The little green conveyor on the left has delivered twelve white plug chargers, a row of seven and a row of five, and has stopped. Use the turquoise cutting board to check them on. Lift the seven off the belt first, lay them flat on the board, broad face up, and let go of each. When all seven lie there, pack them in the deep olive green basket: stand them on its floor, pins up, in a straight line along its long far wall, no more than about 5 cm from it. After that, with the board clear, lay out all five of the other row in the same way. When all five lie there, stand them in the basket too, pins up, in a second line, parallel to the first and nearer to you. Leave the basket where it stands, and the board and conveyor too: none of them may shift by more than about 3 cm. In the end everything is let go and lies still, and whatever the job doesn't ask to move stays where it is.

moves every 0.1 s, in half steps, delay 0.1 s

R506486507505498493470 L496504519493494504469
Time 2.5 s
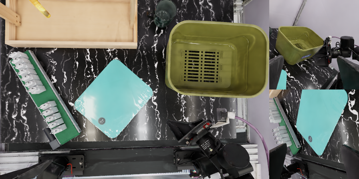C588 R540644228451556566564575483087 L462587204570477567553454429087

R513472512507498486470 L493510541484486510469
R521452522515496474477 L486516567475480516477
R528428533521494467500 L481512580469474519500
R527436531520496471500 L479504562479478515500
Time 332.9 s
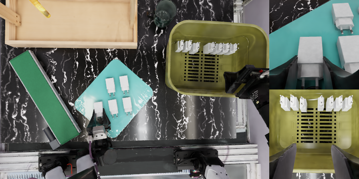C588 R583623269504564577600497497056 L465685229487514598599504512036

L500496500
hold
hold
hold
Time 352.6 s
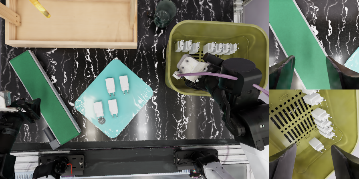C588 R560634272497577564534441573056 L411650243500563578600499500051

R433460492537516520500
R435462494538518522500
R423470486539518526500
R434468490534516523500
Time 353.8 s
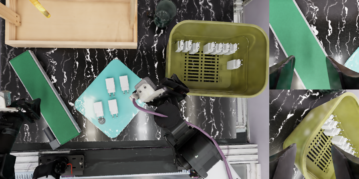C588 R527638262488554584557435550056 L411650243500563578600499500051

R442500488530518534500
R444510490529522537500
R437524483529522539500
R446518485523518532500
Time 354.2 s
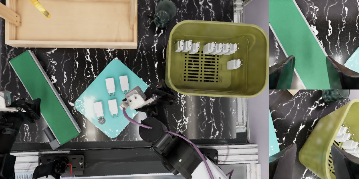C588 R517642259486545588567438542056 L411650243500563578600499500051

R448516485524518536500
R449512485525520540500
R443522476526520543500
R452518478522516536500
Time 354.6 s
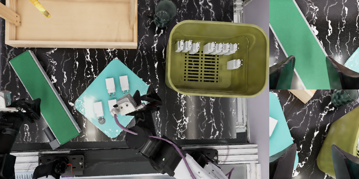C588 R509648255485537592575444535056 L411650243500563578600499500051

R454518477521516538500
R456516477522518542500
R448526468521518547500
R459522470516516537500
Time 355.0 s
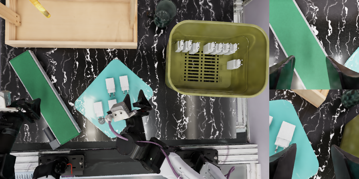C588 R500655250484530594583452529056 L411650243500563578600499500051

R460522468515516540500
R463516469516516544500
R456528460515516548500
R466526465513514540500
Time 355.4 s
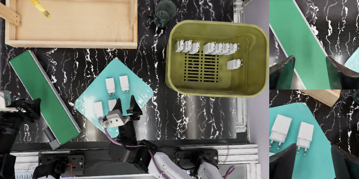C588 R493662245483524595590463526056 L411650243500563578600499500051

R470524466511514541500
R475514471511514543500
R475514469511514541500
R475514469508512537500
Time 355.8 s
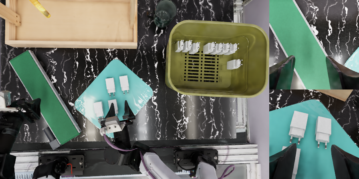C588 R487669240482520596594475523056 L411650243500563578600499500051

R485504477507510531500
R488494484506510529500
R489488486506510527500
R489492486507510523500
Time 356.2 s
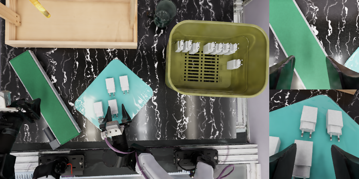C588 R485672237482517597596484521056 L411650243500563578600499500051

R488494484507508521500
R487492487506508519500
R487490488505508521500
R487488487505508521500
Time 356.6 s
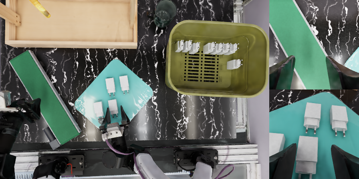C588 R483674235482516597597488520056 L411650243500563578600499500051

R489488488504506520500
R494486491505506515500
R497484495505506511500
R499482496504506509500
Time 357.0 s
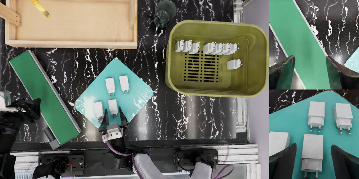C588 R482675234481515597598492520056 L411650243500563578600499500051

R499484496504506509500
R499482496504506509500
R499484496504506507500
R500488498503504505500
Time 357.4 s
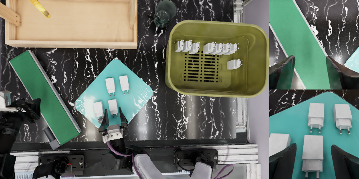C588 R482674234483514598598495518056 L411650243500563578600499500051

R500492500
hold
hold
hold
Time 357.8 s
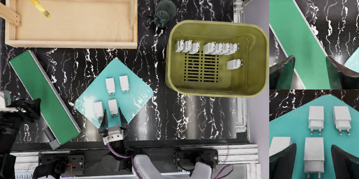C588 R482673234484512598599497517056 L411650243500563578600499500051

hold
R500520500
R500536500502500498500
R500546498
R500546498502502498500
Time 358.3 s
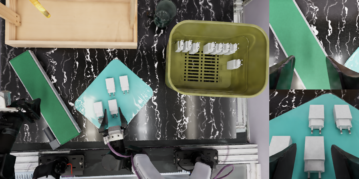C588 R482677234484512598599496516056 L411650243500563578600499500051

R498528498
R496516499
R496514501
R498518500
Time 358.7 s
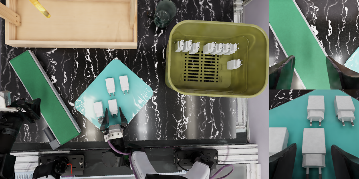C588 R482681234485512598599496516056 L411650243500563578600499500051

R500520500
R500522500
R500516500
R500510500
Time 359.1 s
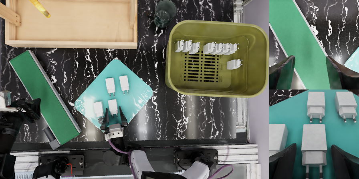C588 R482684234485512598599496516056 L411649243500563578600499500051

R500504498
hold
hold
hold
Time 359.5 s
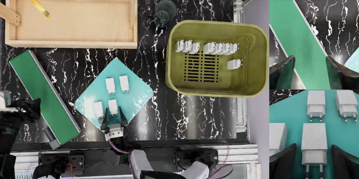C588 R482684233485511598599496516056 L411649243500563578600499500051

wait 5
R500502500502500500472
R500502500502500500472
R500502502502500500479
R502502502500500498492
